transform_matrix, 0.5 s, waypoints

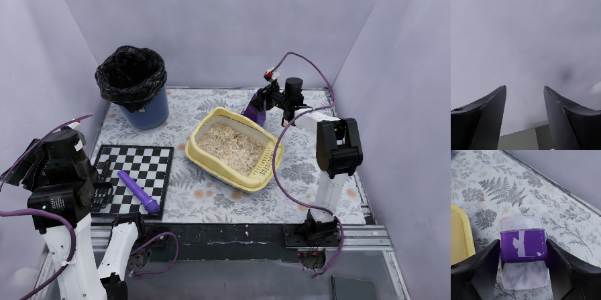R 531 -134 166, 70 66 -27, 68 -73 -1, 53. L 44 473 395, 32 91 -28, 7 -31 -95, 45. Camera -193 19 887, 54 -2 -84, -1 -100 2
right matrix: 0.203 0.680 0.704 0.531 0.180 -0.733 0.656 -0.134 0.962 -0.006 -0.271 0.166; gripper: 0.053
left matrix: 0.945 0.068 0.319 0.044 -0.283 -0.315 0.906 0.473 0.162 -0.947 -0.278 0.395; gripper: 0.045

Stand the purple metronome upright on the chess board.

right matrix: 0.211 0.683 0.700 0.534 0.184 -0.731 0.657 -0.138 0.960 -0.010 -0.280 0.259; gripper: 0.012
left matrix: 0.945 0.069 0.319 0.044 -0.283 -0.314 0.906 0.473 0.163 -0.947 -0.277 0.395; gripper: 0.046
